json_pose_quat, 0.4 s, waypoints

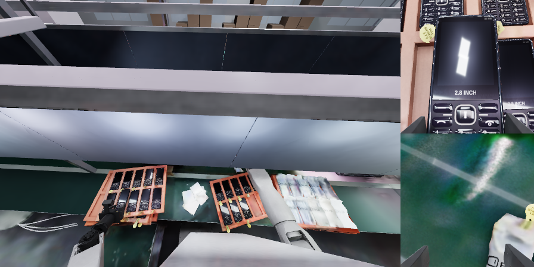R 590 -224 132, 59 33 -73, 44 -89 -5, 54. L 234 548 182, 70 10 -71, 10 -99 -4, 55. Base. Camera 162 60 1005, 62 0 -78, 2 -100 1
{"right": {"position": [0.590, -0.224, 0.132], "rotation": [0.104, -0.908, -0.205, -0.350], "gripper": 0.054}, "left": {"position": [0.234, 0.548, 0.182], "rotation": [0.037, -0.923, -0.038, -0.381], "gripper": 0.055}, "base": [0.000, 0.000, 0.000]}

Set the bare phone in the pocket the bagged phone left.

{"right": {"position": [0.542, -0.198, 0.146], "rotation": [0.143, -0.883, -0.274, -0.354], "gripper": 0.055}, "left": {"position": [0.244, 0.460, 0.181], "rotation": [-0.024, -0.922, 0.079, -0.378], "gripper": 0.050}}
